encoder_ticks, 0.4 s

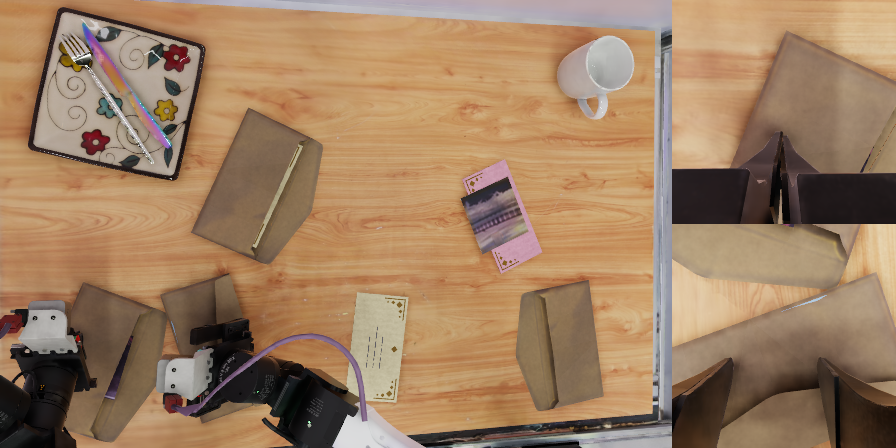R joints 64 137 106 -13 -16 -18, 234 251 31, 5 74 -67, 100 -5 3, 65. L joints 35 80 35 -13 21 28, 261 433 29, 60 -1 -80, 2 -100 2, 0. Camera 448 204 857, -2 -18 -98, 1 -98 18
2775,3607,3252,1904,1863,1844,65,2446,2957,2444,1900,2283,2365,0

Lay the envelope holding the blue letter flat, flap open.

2772,3505,3061,1963,1976,1969,66,2445,2983,2440,1906,2266,2367,0
